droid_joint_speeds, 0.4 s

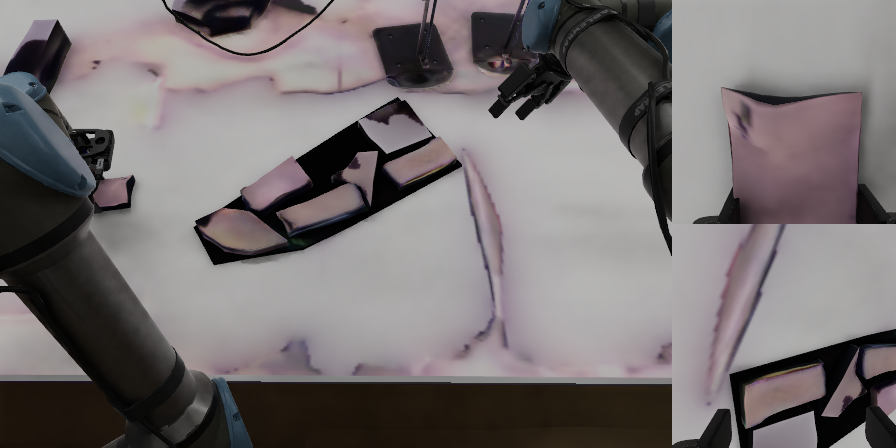R joints -89 -116 -80 -82 119 -208, 627 -304 202, -16 48 -86, -42 76 50, 87. L joints -57 -120 -103 -46 91 116, 579 528 10, 0 0 -100, -99 -12 0, 72. Camera 1 -1 862, 51 1 -86, 1 -100 -1

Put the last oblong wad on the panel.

[0.00, 0.00, 0.00, 0.00, 0.00, 0.00, 0.00, 0.00, 0.11, 0.05, -0.15, 0.00, -0.02, 0.67]
